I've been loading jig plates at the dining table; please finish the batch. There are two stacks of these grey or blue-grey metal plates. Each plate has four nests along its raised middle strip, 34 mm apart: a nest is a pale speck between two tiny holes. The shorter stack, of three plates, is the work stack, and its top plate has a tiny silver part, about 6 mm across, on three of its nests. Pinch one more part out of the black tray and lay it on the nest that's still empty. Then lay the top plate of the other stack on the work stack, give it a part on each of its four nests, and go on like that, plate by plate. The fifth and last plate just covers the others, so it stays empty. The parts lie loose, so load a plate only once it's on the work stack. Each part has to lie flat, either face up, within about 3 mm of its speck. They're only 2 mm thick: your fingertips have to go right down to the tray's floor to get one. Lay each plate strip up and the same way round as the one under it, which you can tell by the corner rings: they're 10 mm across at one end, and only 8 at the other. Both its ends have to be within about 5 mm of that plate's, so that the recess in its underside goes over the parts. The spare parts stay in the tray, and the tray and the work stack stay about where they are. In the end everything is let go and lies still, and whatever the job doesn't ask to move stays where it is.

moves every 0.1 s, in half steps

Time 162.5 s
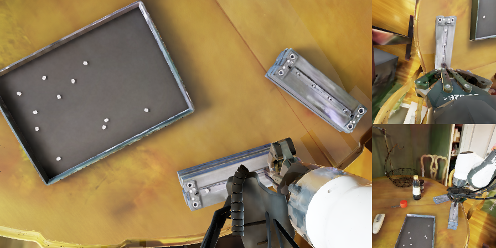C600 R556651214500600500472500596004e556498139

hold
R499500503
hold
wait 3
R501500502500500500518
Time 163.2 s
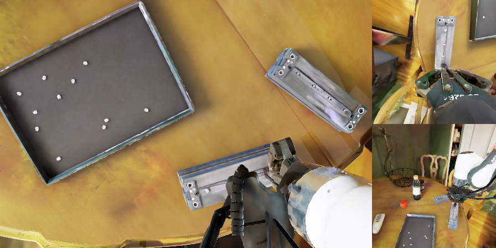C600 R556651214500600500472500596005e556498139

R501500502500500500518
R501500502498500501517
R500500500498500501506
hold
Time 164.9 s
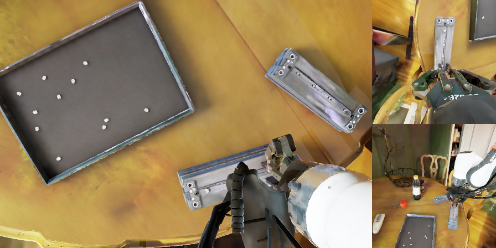C600 R556651215500600499472501596022e556498139

R502458499
R516450513502516499500
R530448526502530499500
R541460537502542499540
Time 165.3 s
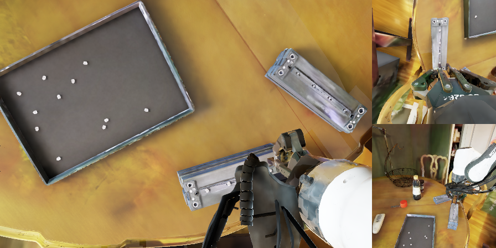C600 R557646217499600499478501598024e556497137

R551476544501550497540
R552492548501554497540
R551504550499556498540
R550516553499556498531
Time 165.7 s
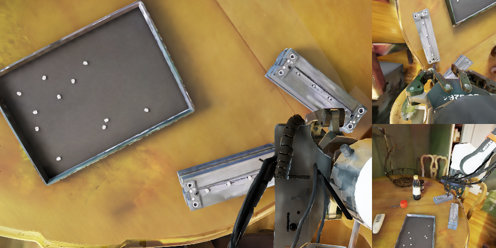C600 R564643224499600500502500600060e557498139

R549524556499556498521
R550530558499556498511
R550532558499556498500
R550536558497556499500
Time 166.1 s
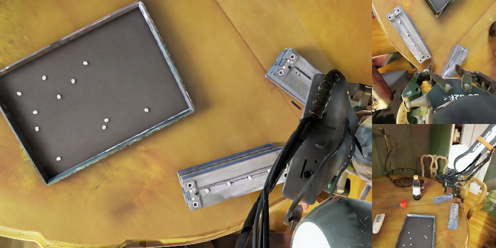C600 R571646231499600500528500596076e559502145

R550538559497556499500
R548552560499556498500
R548566558499554498500
R536574552499540498500
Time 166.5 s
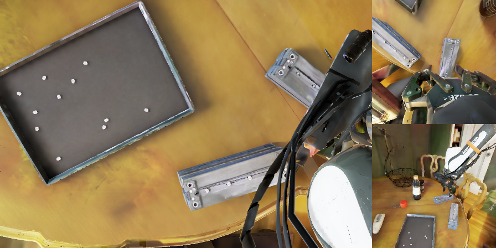C600 R577652238498600500551501586076e561508153

R523576547498524496500
R514556535500514496500
R509534527503510497500
R508516519503508497500
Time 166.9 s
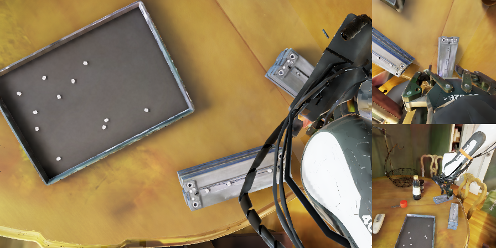C600 R579660242498600498556503583076e561514160

R506504515503506497500
R506500510503506497500
R506502508503506497500
R506504504503506497500
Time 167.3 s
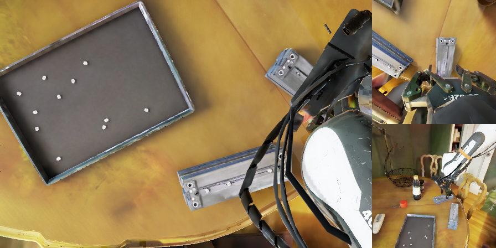C600 R579659243498600499557502582076e561515160

R505504502
R503504501
hold
hold
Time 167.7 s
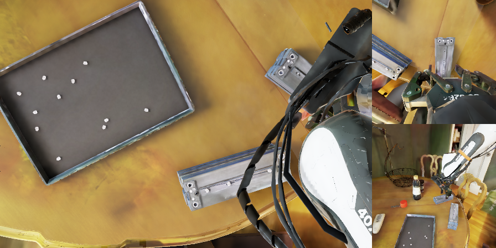C600 R580660244499600500559501581076e561515160

hold
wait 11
R498502501
R497506503500498500500
R496508506500498500490
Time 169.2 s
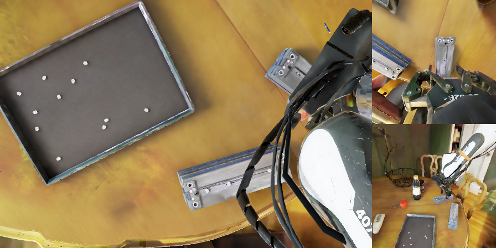C600 R580660243500600500558500581075e561515161

R496512506500498500490
R496512506500498500493
R496510506
R496508506
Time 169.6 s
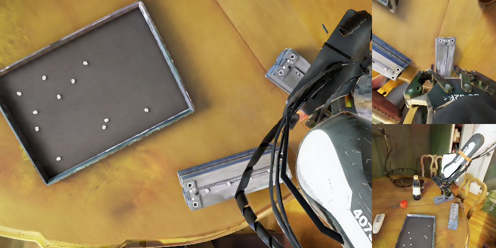C600 R580661243500600500558500582066e561516161

R497506508
R497506508
R499506507
R499506507
R499504507
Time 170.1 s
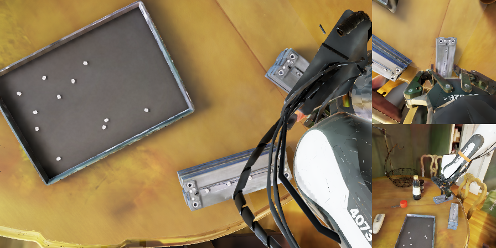C600 R579662243500600500557500582066e561516161

R499502507
R500500506
hold
hold
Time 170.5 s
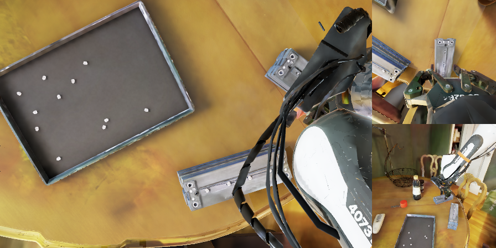C600 R579662244500600500557500582066e561517162

hold
hold
R501500497498500501464
R501500497498500501464
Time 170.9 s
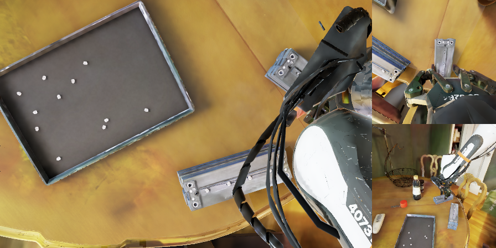C600 R579662245500600500557500582058e561517162

R501498497498500501468
R501498497498500501477
R500498496498500501477
R501498497498500501477
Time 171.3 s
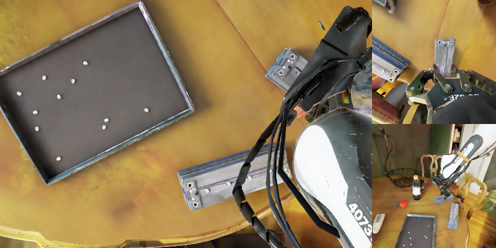C600 R579662245500600500557500582054e561517162

R501498497
R499500498
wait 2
R500490500
R500480500
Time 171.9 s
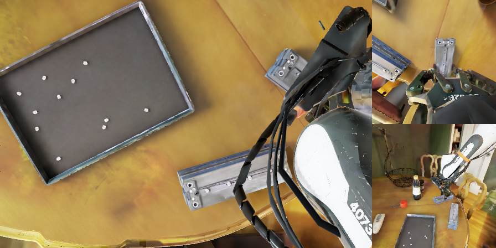C600 R579662244500600499557501582054e561516162

R500462500
R500444500
R482422482502488499490
R463406463502474499490
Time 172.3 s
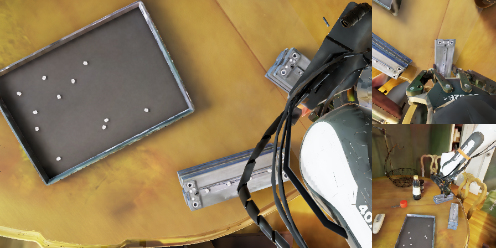C600 R579658245499600498556502583054e560514160

R443412441502460499490
R427424422503452501490
R421440412503450501490
R423452406504448498490
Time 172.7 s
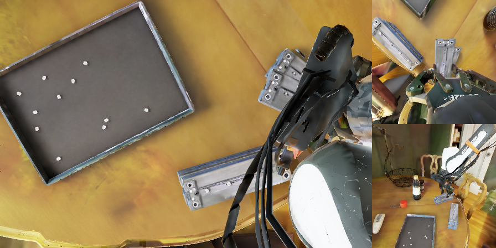C600 R569649238499600497536503593054e559507152

R426460409504448498490
R428464413506446498490
R429468417508446499490
R430470419508446499490
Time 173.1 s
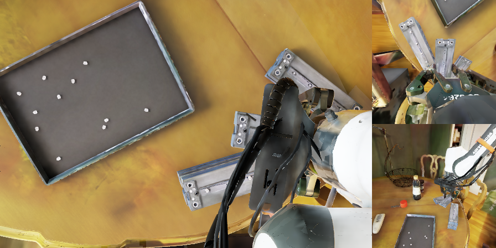C600 R559647227499600496511504599054e556501144

R430472419508446499490
R430474419508448499490
R431484420508448499490
R431494422509448501490
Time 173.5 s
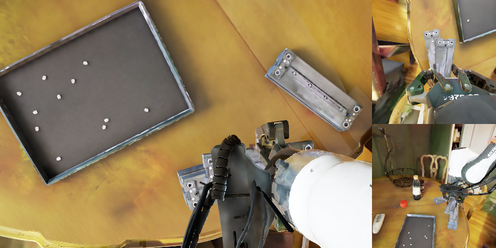C600 R548647216499600496485504599054e554498139

R453506444508462499490
R477514464508476499490
R493512483508488499490
R500512494508494499490
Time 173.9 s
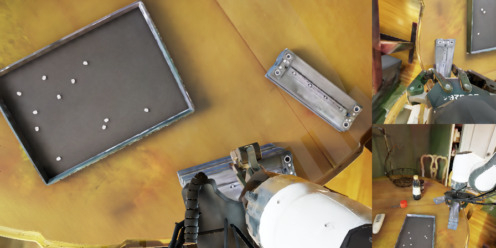C600 R543650211500600496474504596054e552497137

R500510500508496499490
R501510502508496499490
R501508502506498500490
R503504501506498500490
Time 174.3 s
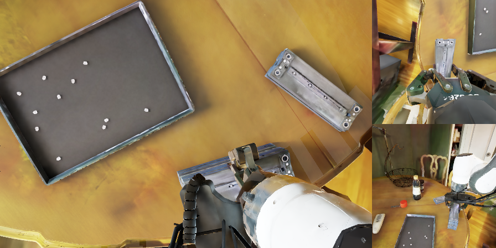C600 R543652211500600496473503596054e552498139

R501500502506498500490
R501500502506498500490
R501500502506498500490
R501500502506498500490
hold
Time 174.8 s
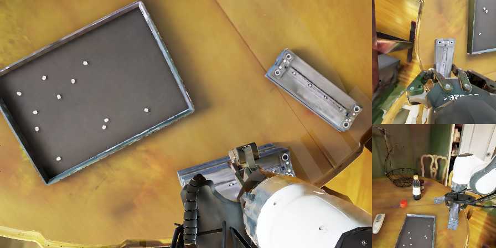C600 R543652211500600498473502596054e552498139

hold
R500498496
R500498496
R500496496
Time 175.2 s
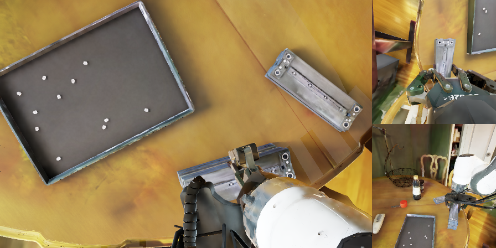C600 R543652211500600499472501596054e552498139

R500496496
R500492496
R500486496
R500490496
R500492496
R501494497
R500496500
R500496500
R500496500
R500496500
R500496500
R500496500
R500496500
R500496500
R500496500
R500496500
R499496498
R499496498
R501496497
hold
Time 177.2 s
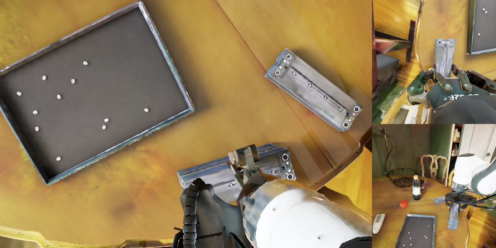C600 R543652211500600499472501596054e552498138

hold
hold
hold
hold
hold
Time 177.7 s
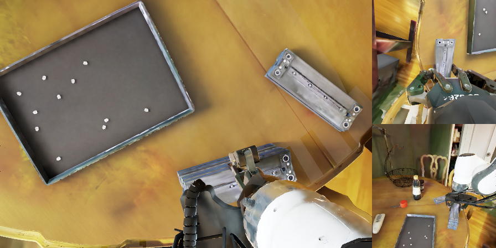C600 R544651211500600499472501596054e552498138

R501500502500500500515
R501500502500500500515
R501500502500500500515
R500502500500500500507
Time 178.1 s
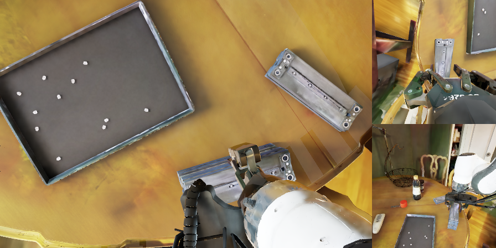C600 R544651211500600500472500596069e552497137

R499504498
R499506498
R499506498
R499506498
R500506500
R500506500
R499504503
R499494503
R499484503
R499466503
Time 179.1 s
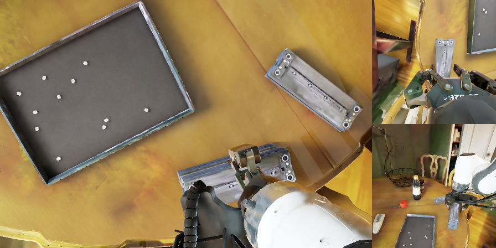C600 R544651210500600499472501596068e552497137

R499448503
R468434522
R434428540
R399448559
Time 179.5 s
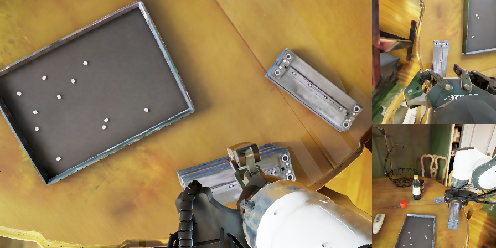C600 R540644213501600499470501595068e551496133

R375474569
R366504574499506503460
R366528579499506503460
R370546584496506502460
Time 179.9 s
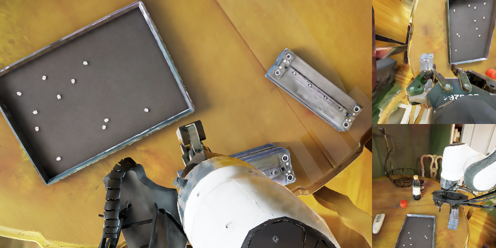C600 R522641221500600501469499595049e547498137

R371556587496506502468
R373562591496506502478
R371564592498506501489
R371566592497506499500
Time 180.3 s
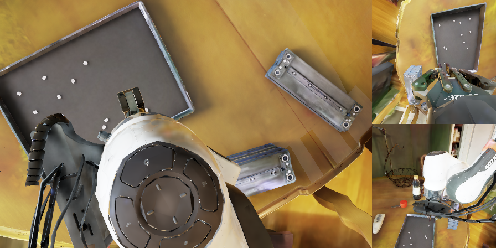C600 R504647231500600500470500595022e541506149

R372568589497506499500
R376578588497506499500
R381586585499506498500
R415580572499506498500
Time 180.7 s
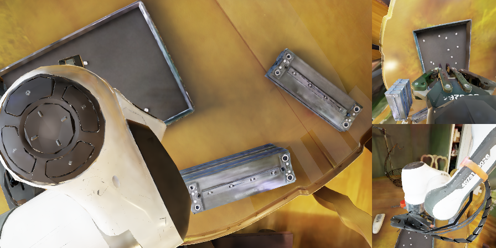C600 R487656241499600499470501595022e534518160

R446572557499506498500
R473556544499506498500
R487540536501506497500
R490528528502506499500
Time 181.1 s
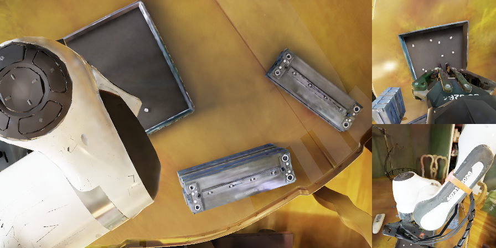C600 R483663246500600499470501595022e530526165

R488522522
R486518519
R487516516
R488516513
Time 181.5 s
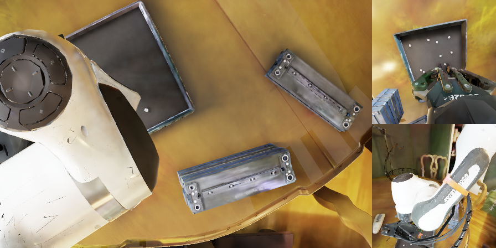C600 R483665247499600499470501595022e530528166

R489516511
R489514511
R489512511
R491510510
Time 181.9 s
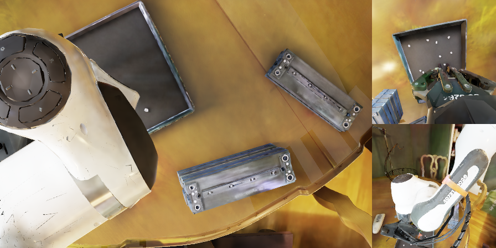C600 R482665247499600499470500596022e529528166

R491510510
R492510507
R495508504
R497506503
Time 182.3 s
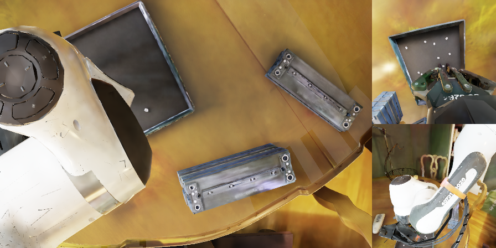C600 R481666248500600500472500596022e529530167

hold
hold
hold
hold
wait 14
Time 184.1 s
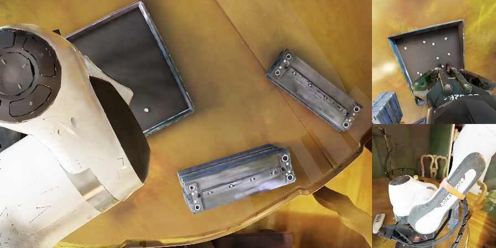C600 R481666249500600500472500596022e528530167

R503500497499500498479
R503500497499500498479
R501500497500500500482
R500500496498500501493
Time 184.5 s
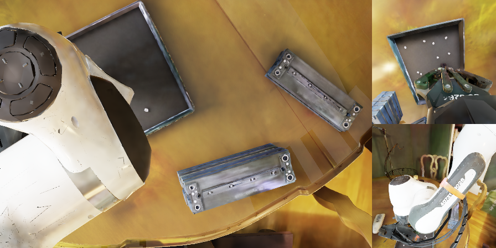C600 R482666249500600500472500596005e528530167

hold
R498500496
R498500496
R498500496
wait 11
R498492496
R498484496
R498470496
R497456499
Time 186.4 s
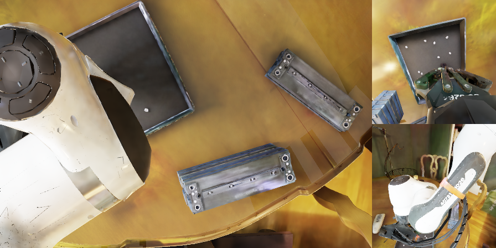C600 R482666248501600499472502596005e529529167

R525432477
R553412455
R584406427
R606406405
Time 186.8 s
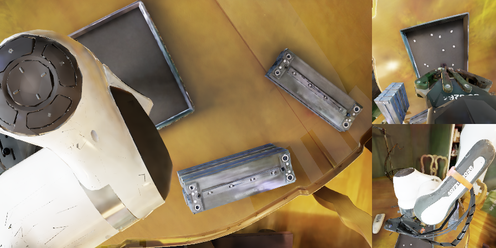C600 R489659244502600497473503596005e532522163

R614412393504498505496
R614418388505498507496
R613426385507498506496
R613428387507498506496
